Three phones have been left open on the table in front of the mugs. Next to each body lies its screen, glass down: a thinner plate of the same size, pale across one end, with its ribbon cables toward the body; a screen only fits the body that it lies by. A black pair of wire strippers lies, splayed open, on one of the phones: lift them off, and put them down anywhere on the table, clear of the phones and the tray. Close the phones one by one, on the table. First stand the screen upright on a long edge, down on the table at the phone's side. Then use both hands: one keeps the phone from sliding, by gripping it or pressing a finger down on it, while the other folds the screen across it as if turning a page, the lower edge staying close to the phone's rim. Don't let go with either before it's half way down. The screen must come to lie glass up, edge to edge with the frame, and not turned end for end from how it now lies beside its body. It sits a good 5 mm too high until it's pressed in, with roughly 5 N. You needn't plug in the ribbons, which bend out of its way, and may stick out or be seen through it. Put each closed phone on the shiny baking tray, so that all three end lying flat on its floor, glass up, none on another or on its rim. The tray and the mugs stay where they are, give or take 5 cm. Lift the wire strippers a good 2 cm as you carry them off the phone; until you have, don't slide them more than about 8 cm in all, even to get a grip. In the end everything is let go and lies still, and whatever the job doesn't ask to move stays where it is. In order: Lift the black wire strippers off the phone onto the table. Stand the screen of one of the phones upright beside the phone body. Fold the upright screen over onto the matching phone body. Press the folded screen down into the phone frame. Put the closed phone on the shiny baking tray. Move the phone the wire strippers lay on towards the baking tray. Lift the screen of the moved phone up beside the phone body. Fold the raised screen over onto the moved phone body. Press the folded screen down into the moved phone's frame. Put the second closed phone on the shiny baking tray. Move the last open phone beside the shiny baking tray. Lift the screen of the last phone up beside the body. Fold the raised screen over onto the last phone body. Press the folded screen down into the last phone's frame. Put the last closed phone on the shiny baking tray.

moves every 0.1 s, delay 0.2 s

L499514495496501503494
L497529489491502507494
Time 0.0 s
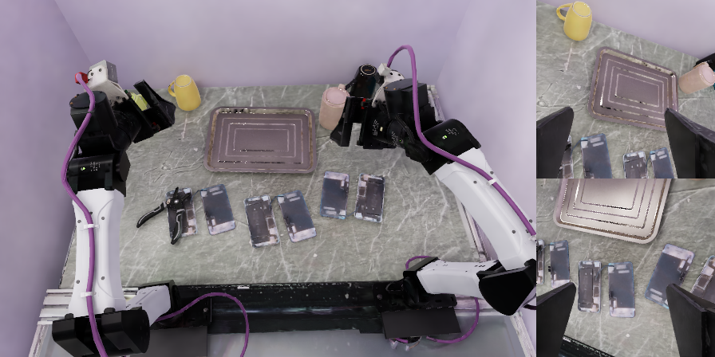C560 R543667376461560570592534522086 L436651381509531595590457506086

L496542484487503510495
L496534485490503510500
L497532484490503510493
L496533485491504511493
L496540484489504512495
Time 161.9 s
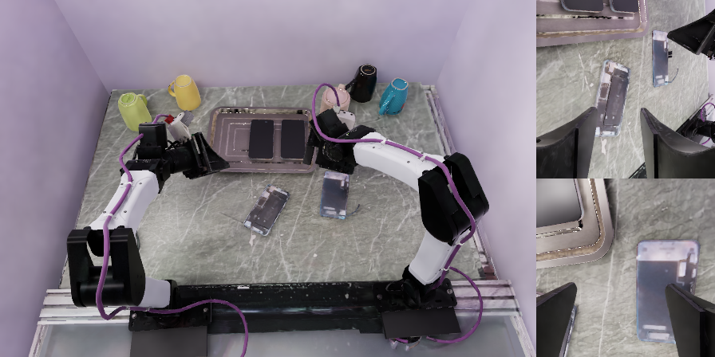C560 R537721391499584555598513482084 L467701377566551555569430483041

R508497519506497502500 L500501498
R497504514504497502500 L500502497
R495511511502497501500 L500501497
R496518509500498500500 L500501497
R496516508500499500500 L500501497
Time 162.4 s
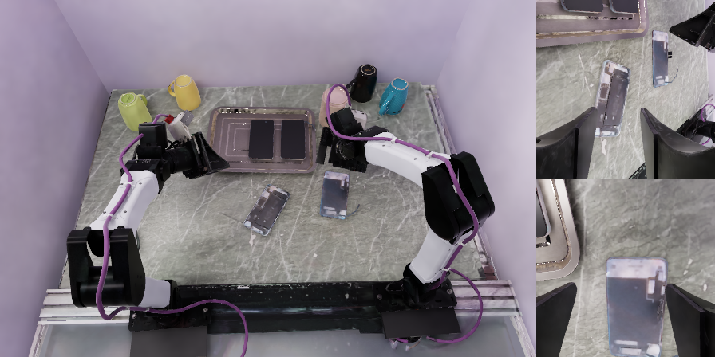C560 R546725394501584554598510483084 L467701377566551555569430483041

R497509507500500500500 L500501498
R497503507
R498501506501500501500
R499503504500501500500
R500504502499501500500
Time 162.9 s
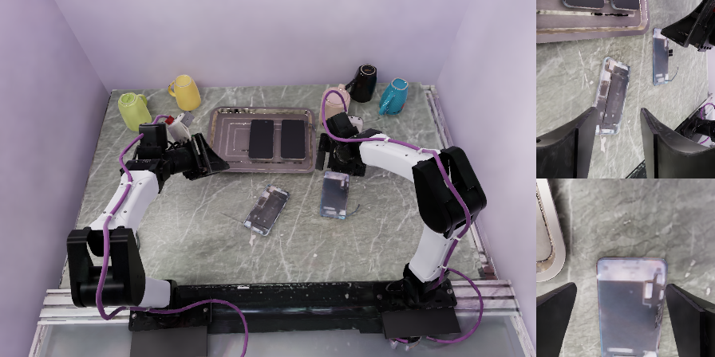C560 R546731393503587550599506484084 L467701377566552554569429484041

R501505500498501499500
R501504500
R501504500499501499500
R500502501
R500502502
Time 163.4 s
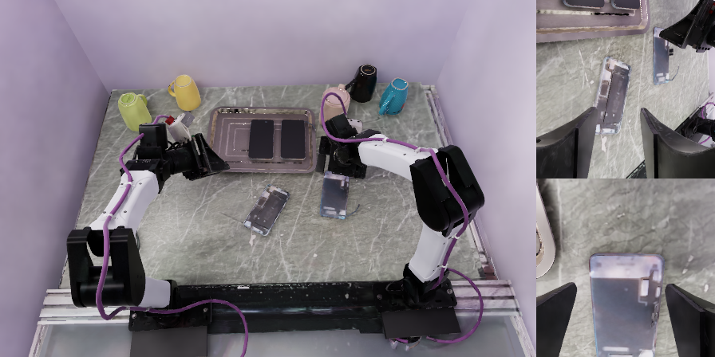C560 R547733391504588547599504484084 L467702377566552554569430484041

R499501503
R499500504
R499500504
R499500505
R498500505
R498500505
R498499505
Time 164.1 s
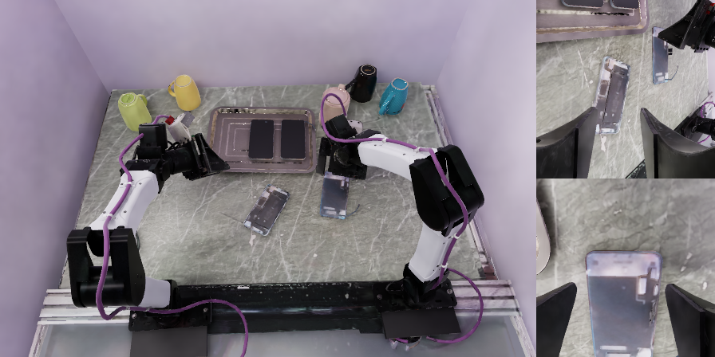C560 R548734390505589545599502484084 L467701376566552554569429483041

R498497505
R498496505
R499496505
R499497504
R499497503
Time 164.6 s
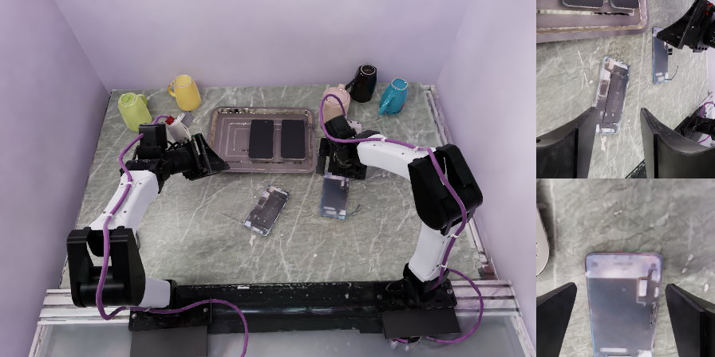C560 R547734390505589545599502484084 L467701376566552554569429483041

R500497502
R500498501
R499498501
R499498501
R499498501
R499498501
R499498501
R499498501
hold
R499498501
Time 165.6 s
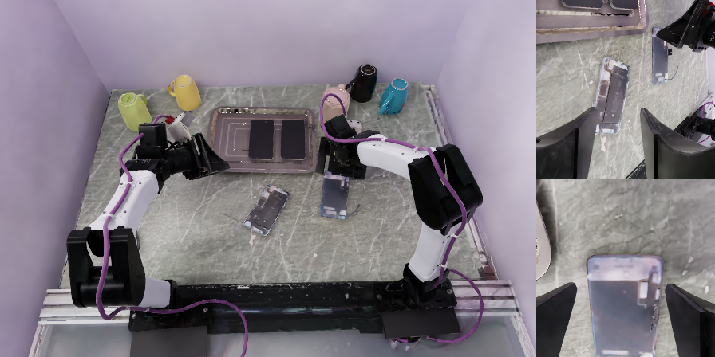C560 R547734391505589546599503483084 L467701377566552554569429483041

R499498501
R499498501
R500501500499500500500
R500505499498500499500
R501509497497500499500
R502513496496500498500
R503516494495500498500
R503517494495500497500
R503514495495500498500
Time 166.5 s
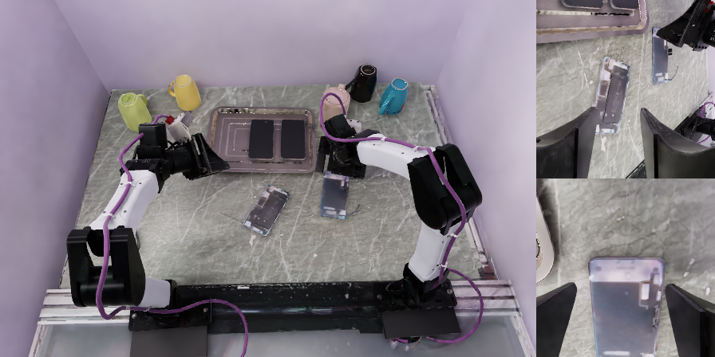C560 R547734392505589546599503483084 L467701377566552554569429483041

R503514495496500498500
R503514495495500498500
R503513495496500498500
R502511495496500498500
R502508496497500499500
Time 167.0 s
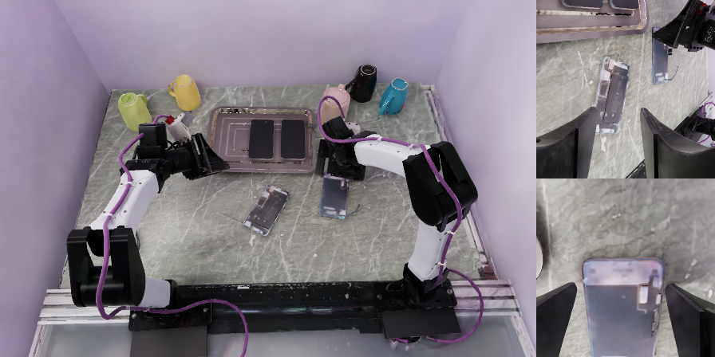C560 R547738391507590543599501483084 L467701377566552554569429483041

R502507496
R502507496
R502507496
R502506496
R502506497
R501504497
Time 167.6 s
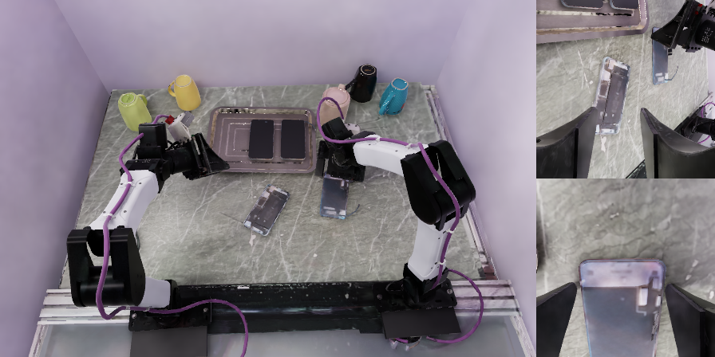C560 R548739391507590542599500483084 L467701377566552554569429483041

R501503497
R501503497
R501503497499500499460
R501503497499500499460
R502503497498500499460
R501503497498500499460
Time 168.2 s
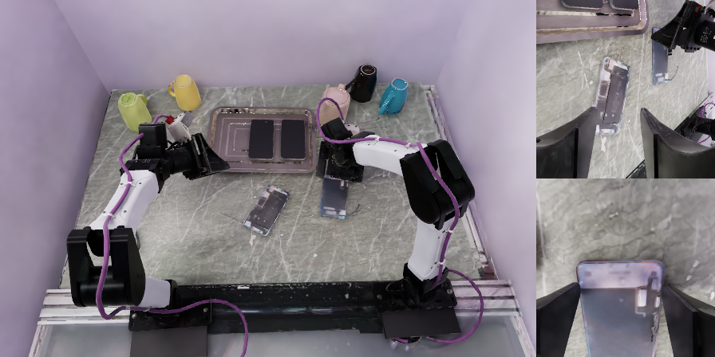C560 R548739390507590542599500483077 L467701377566552554569429483041

R502503497499500499460
R498488500502499502490
R495473503505499504490
R495472503506499504490
R496465501506499505490
R496458501508499505490
R493449503508500507490
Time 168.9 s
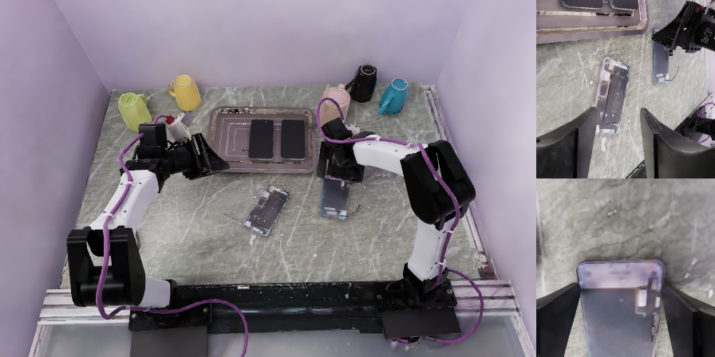C560 R548738390507590542599500483077 L467701377566552554569429483041

R489442505507501508490
R477444507508502513490
R465447506509502518490
R462456502508502519490
R453465497507501521490
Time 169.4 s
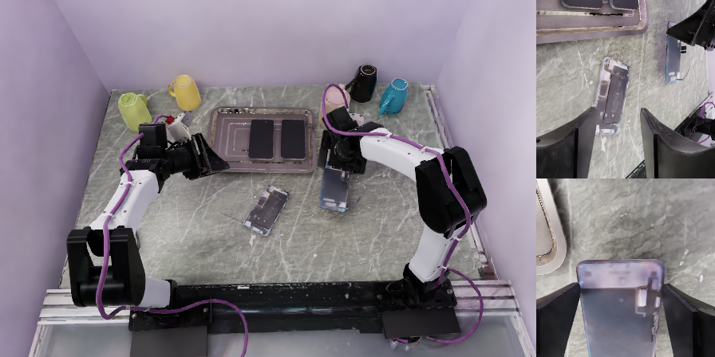C560 R546726392504588547598506481077 L467701377566552554569429483041

R447469498508500523490
R446472498508500524490
R443472500509500525490
R443474499508500526490
R445477498507500525490
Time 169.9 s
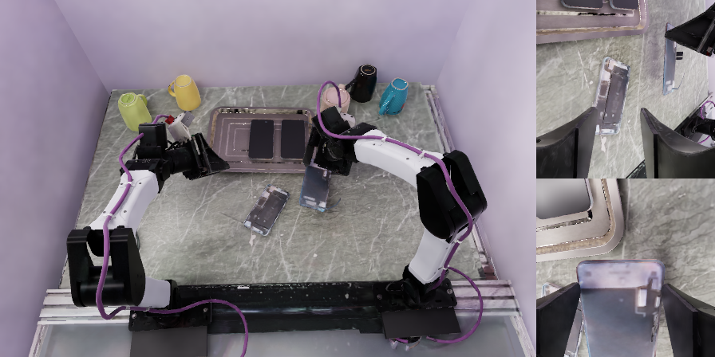C560 R532722390489587549595523479077 L467701377566552554569429483041

R445480496506500525490
R444483496506500525490
R446485497505500524490
R444485496505500524490
R444485497505500524490
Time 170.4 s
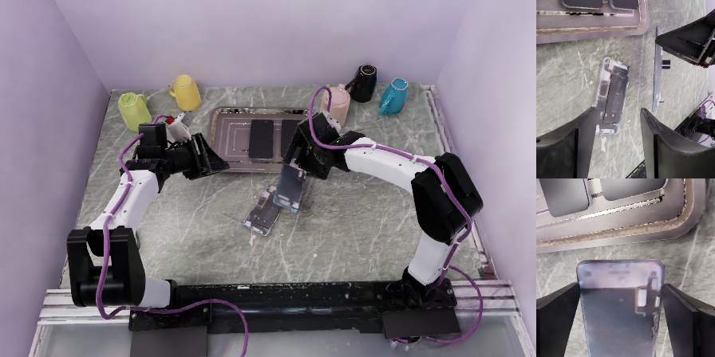C560 R514719388471580553587545480077 L467701377566552554569429483041

R446484496505500524490
R447486492505498522490
R447489488504497521490
R456490488503496517490
R469490493503497513490 L511511499500499499500
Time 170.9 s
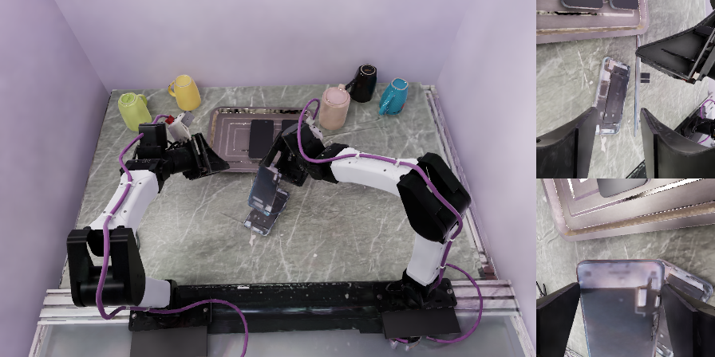C560 R497719385456571555576562480077 L467701377566552554569429483041

R483488499503498510490 L519519499501498499500
R490487502504499508490 L525526498
R494490503504499506490 L524531494
R496493503504499504490 L518526496498497501500
R497494504504499504490 L512522497499497501500
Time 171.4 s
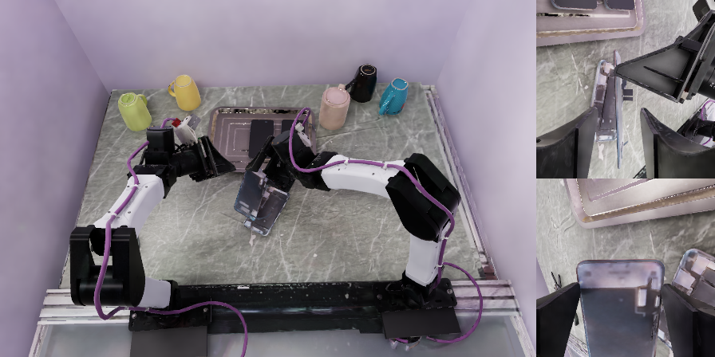C560 R489719382450567554571568482077 L472704376567550554568429481041

R497494504503499504490 L507517497499497501500
R498494504503499504490 L507518495498498501500
R498493504504499504490 L506518494497498501500
R498492504504499504490 L507519493497498502500
R498492505504499503490 L507520491496498502500
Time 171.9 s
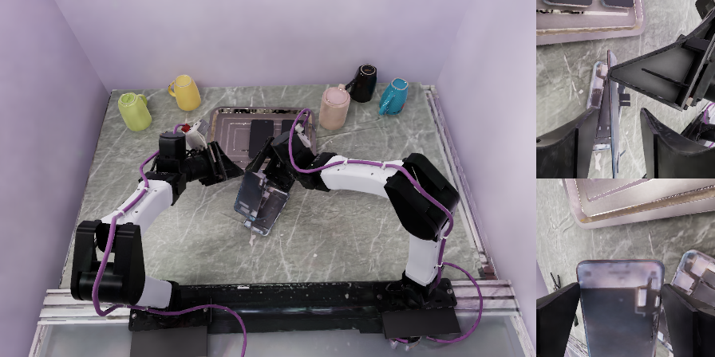C560 R489720382450567554571568481077 L476708376567549555567429481041

R499492505504499503490 L507520491496498502500
R499492506504499503490 L506519492496498501500
R499491506504499503490 L504518493497498501500
R499491506504499503490 L502516494497498502500
R498491505504499503490 L501514494497498502500
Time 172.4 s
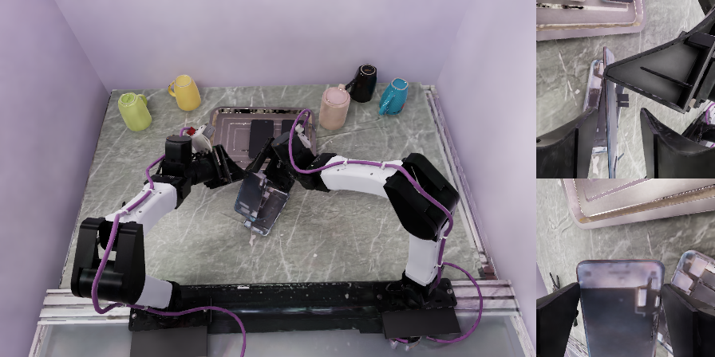C560 R489721382450568554571568481077 L479711375568549555567429481041

R498491505504499503490 L501512494497499502500
R498491505504499503490 L501512494497499502500
R498491504504499503490 L501512494497499502500
R498492503503499503490 L501512494497499501500
R499494501502498502490 L500509495
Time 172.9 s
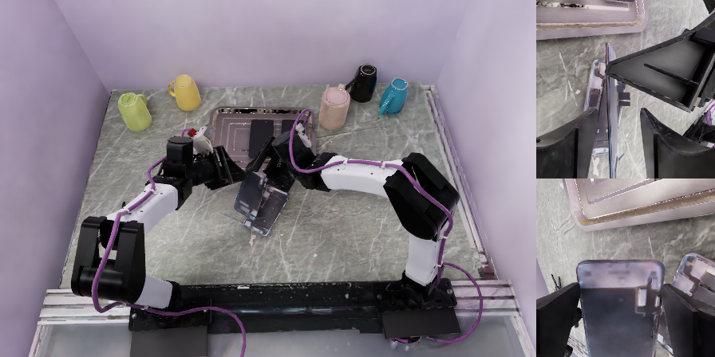C560 R489720383450566555570569482077 L479712375567550555568429481041

R499495500 L499504498
R499495499
R499496498 L500498501
R499496498
R500496498
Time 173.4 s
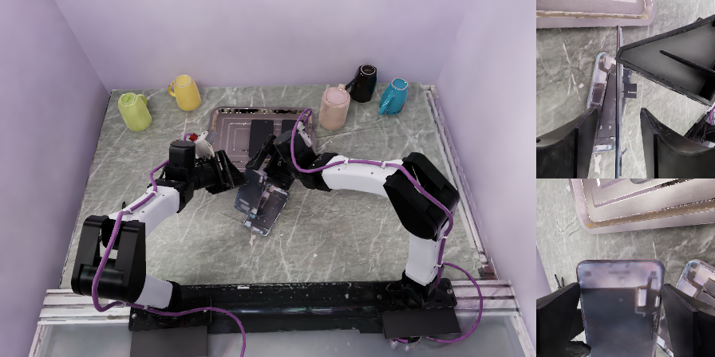C560 R489720384448565556570570484077 L479715374566552554569429484041

R500496499
R500496499
R500496499
R500496499
R500497499
hold
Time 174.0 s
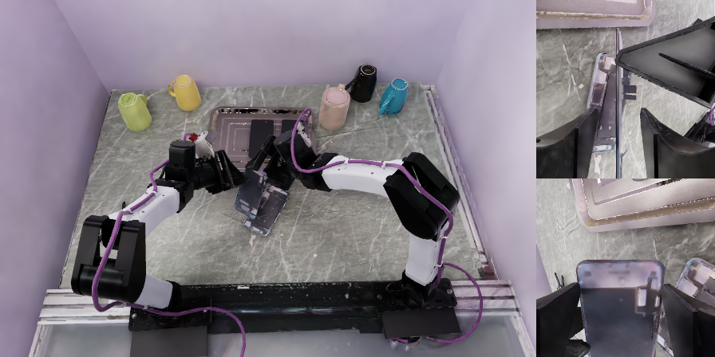C560 R489720384448565556570570484077 L479715374566552554569429484041

hold
hold
hold
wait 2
L500499500500500500460
L501499500500500500460
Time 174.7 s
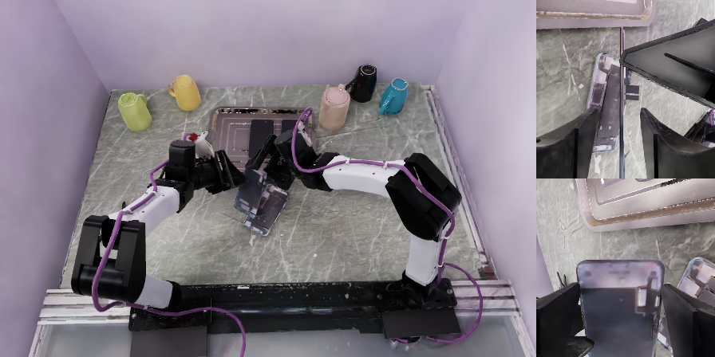C560 R489719384447564556569571485077 L479715374566552554569429484041

R500501500500501499514 L500499500500500500474
R500501500500501499509
R500501501500501500509
R501501502
R501501502
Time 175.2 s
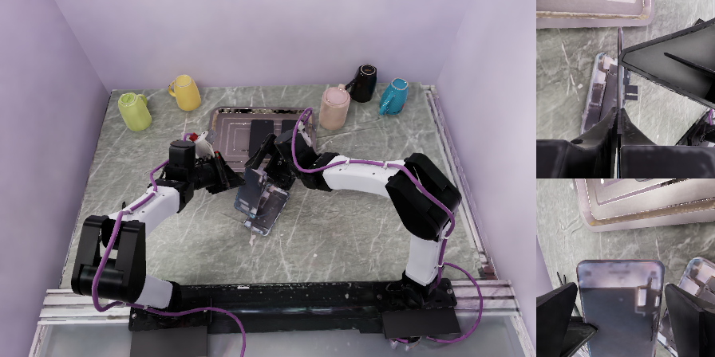C560 R489719384447564556569571485084 L479714374566551554568429484003

hold
hold
R507493497500500499500
R513485494499498499500
R518480490499494499500
R520478487499490500500
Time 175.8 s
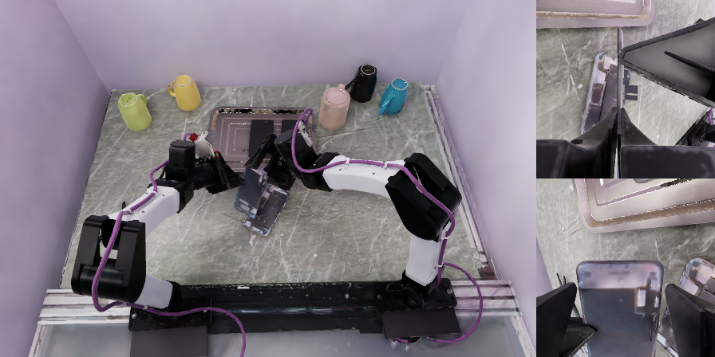C560 R490718384448564556569570484084 L479714374566552554568429484003

R522497489495485499500 L499496501504501508499
R523520489491481497500 L499492502509503515499
R520530491489477496500 L500489503513505522499
R517530491488475497500 L502485504516507525499
R514530490488473498460 L502488505517507527499
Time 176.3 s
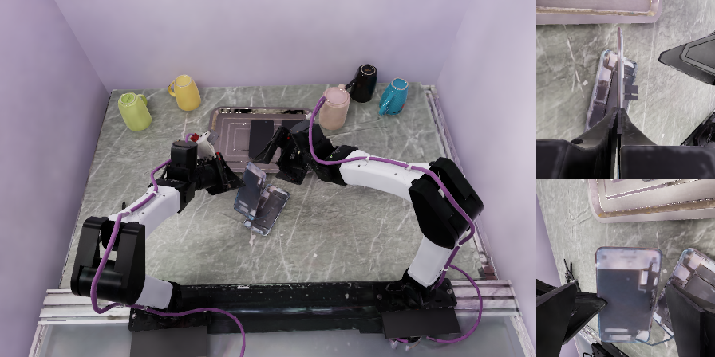C560 R497711383442563551569572489084 L479715373563555554573434483003

R513528490488473499460 L501493503516506528499
R512522492489473501460 L500496503515506529499
R512518494490474503460 L500496504516506529499
R510518497491476504460 L500500507515505528499
R509520498491478504474 L500506508515505528499
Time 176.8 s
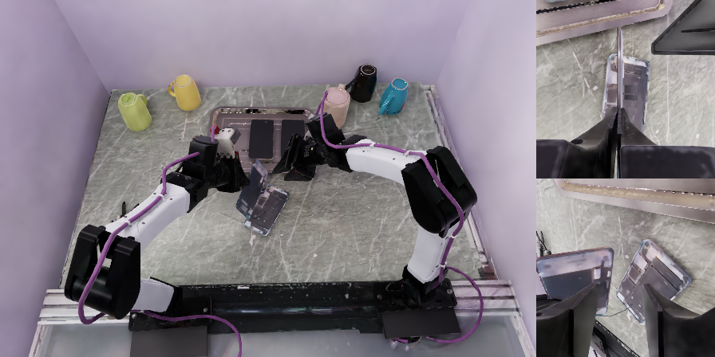C560 R505721383435570528572569496034 L483712372552563558586462465003

R505522494492482503500 L500508507511504522499
R501521490493485503500 L499509507508503517499
R499518487494488503500 L499508507505501512499
R497514489495490503500 L500506506504501509499
R498514491495492503500 L501504505504501507499
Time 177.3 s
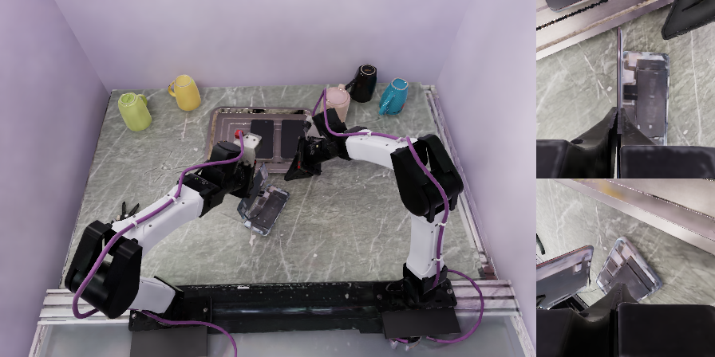C560 R508727383431571511572570503000 L486714371540568562588488455003

R498514492495493503500 L504504503503502506499
R498515492495494502500 L504504503503502505499
R499515492495494502500 L503505503503502505499
R499514493496495502500 L503505504502502504499
R499512494496495503500 L502504504502501503499
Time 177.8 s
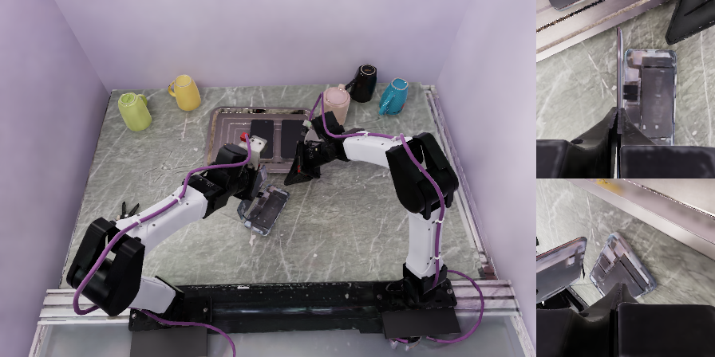C560 R508731382430571507571570505000 L486716371537569563588495453003

R499510494496495503500 L501504505502501503499
R498509494497496503500 L501503505502500502499
R499508495497496502500 L501502505
R499508495497496502500 L502502505
R499508495497496502500 L502501504
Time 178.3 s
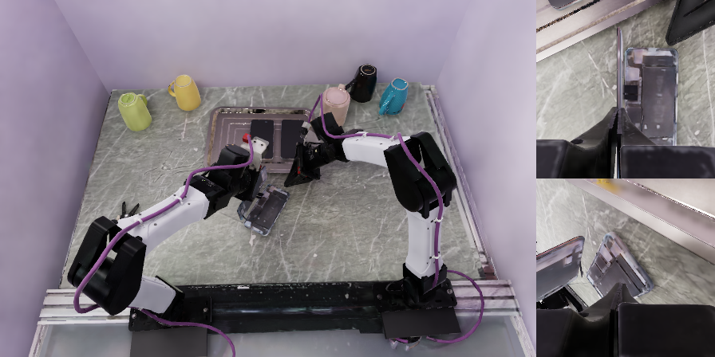C560 R508732381430571505571570505000 L486716371536569563588497453003

R499508496497497502500 L502499504
R499504497498498502500 L502497504
R500500499 L501497503
R500498501 L501499502
R500498502 L500499501
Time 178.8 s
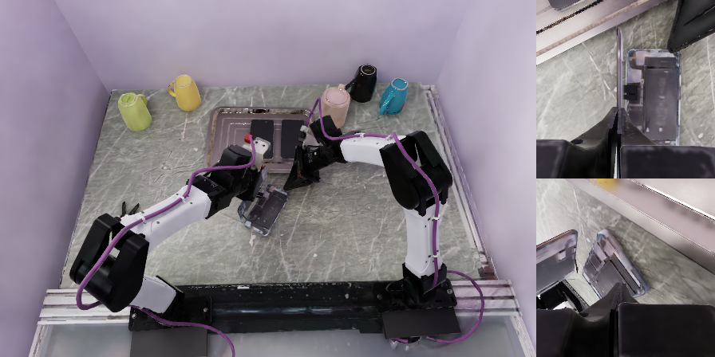C560 R508734379429570501570571505000 L486717372535569563588499453003

R500499502
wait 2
R501503500499500499500 L500503499499500501499
R501506499 L500507499498500501499
R502510498497500498500 L499510499497500502499
R502513497496500498500 L499512499497500502499
R502512498497500498500 L499508499
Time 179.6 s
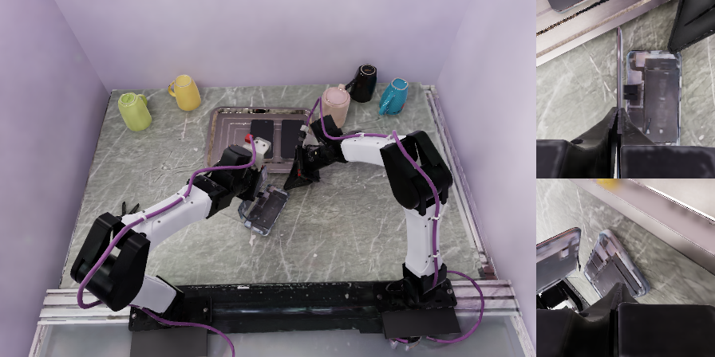C560 R508734380428569501569572505000 L486718372535569563588499453003

R502511498497500498500 L499507499498500501499
R501509498498500498500 L499507499498500501499
R501508498498500498500 L499507499
R501507498 L499509498497500502499
R501505499 L500509498497501502499
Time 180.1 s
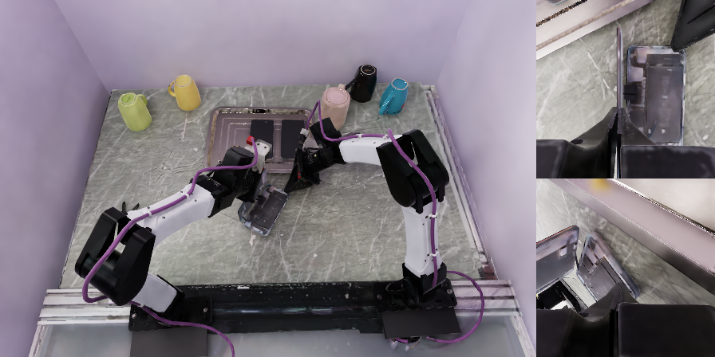C560 R508737379429570499570571503000 L486721372533572561588499453003

R501503499 L499508498497500502499
R501503499 L499505499
R500503499 L499504498
R501504499 L499504498
R501504499 L499504498
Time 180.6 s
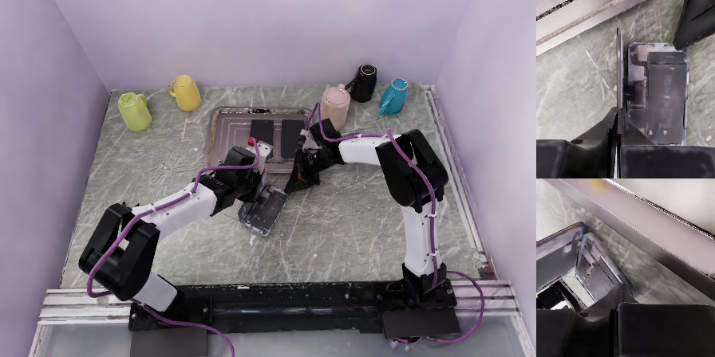C560 R508738379429570498570571503000 L486723372533573560588500452003

R501503499 L499504498
R501503499 L498504497
R500503499 L498504497
R501503499 L498504497
R501503499 L498504497
R501503499 L498503497
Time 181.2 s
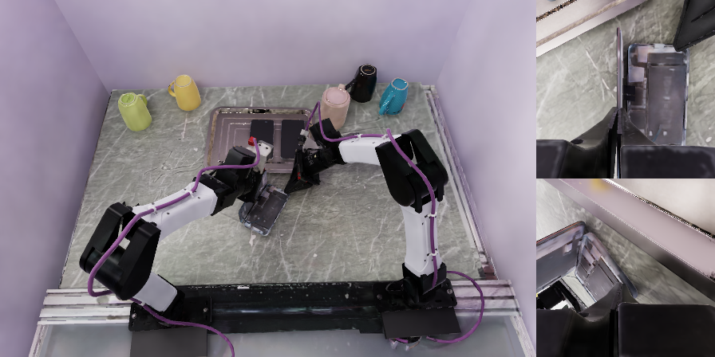C560 R508738379429570498570571503000 L487723372533573560588500452003

R501503499 L498503497
R501503499 L498503497
R501503499 L498503497
R501503500 L498503497
R501502500 L498503497
R501502499 L498503497
R501502499 L498503497
R501502500 L498503497
R501502500 L498503497
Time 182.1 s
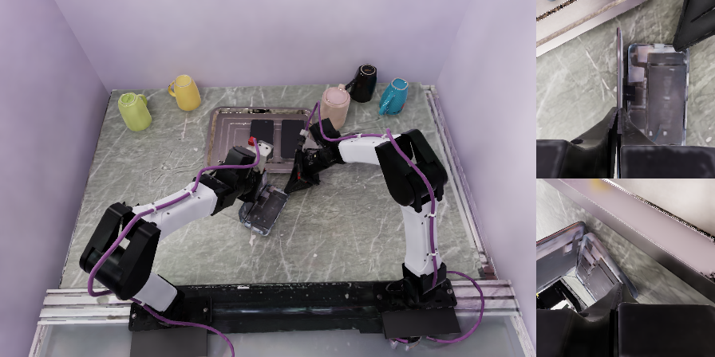C560 R508738379429570498570571503000 L487723372533573560588500452003

R501502500 L498503497
R501502500 L498503497
R501502500 L498503497
R501502500 L498503497
R501502500 L498503497
R501502500 L499503498
R501502500 L502494500505499505499
R501502500 L505485502510498510499
R501502500 L508484501512498515499
R501502499 L509484501513498516499
R501502500 L509484503514498516499
R501502500 L511484506515497515499
R501502500 L512484507516497515499
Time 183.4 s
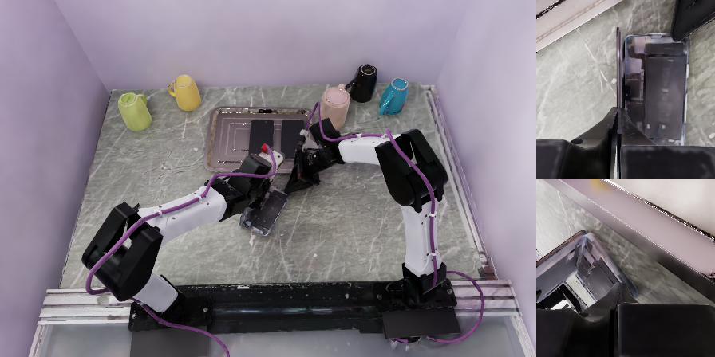C560 R508738379429570498570571503000 L489723368521574563586516452003

R501502500 L513484508516497515499
R501502500 L513485508517498514499
R501502500 L514485508517498513499
R501502500 L516486507517498513499
R501502500 L518486507517498513499
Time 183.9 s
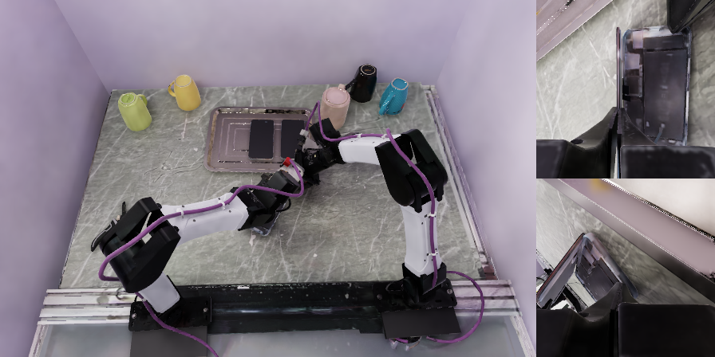C560 R508738379429570498570571503000 L492724366505570571579541454003

R501502500 L519486507516498512499
R501502500 L519486506516498510499
R501502499 L520487506515498508499
R501502500 L520487505515499506499
R501502499 L518489505513499505499
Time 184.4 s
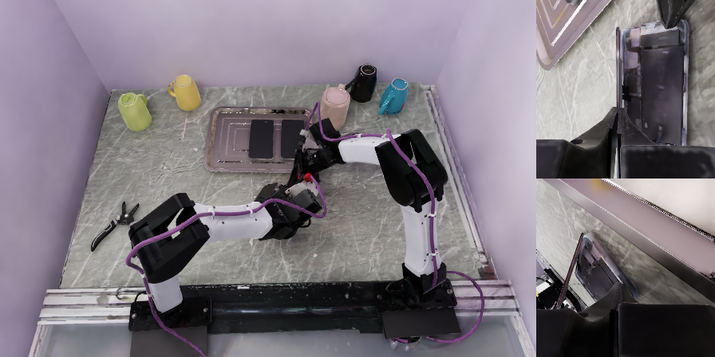C560 R508738379429570498570571503000 L495726364490561579566564459003

R501502500 L516490505512499503499
R501502500 L515491506510499501499
R501502500 L515492505509499500499
R501502500 L514493505508500500499
R501502500 L515495504508500500499
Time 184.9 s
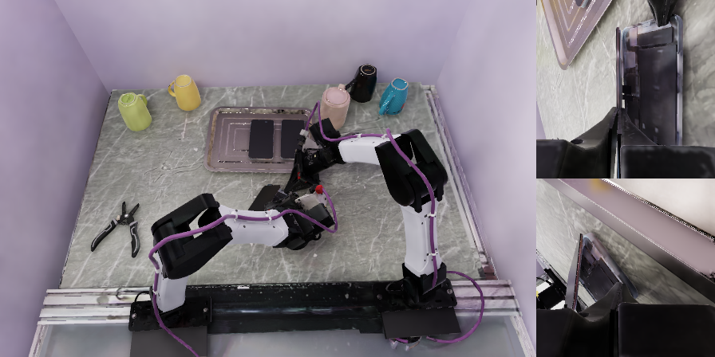C560 R508738379429570498570571503000 L497727362482552583555576464003

R501502500 L514494504507500498499
R501502500 L514493505506500496499
R501502500 L514491505505500494499
R501502500 L514491505504500493499
R501502500 L514491505504500493499
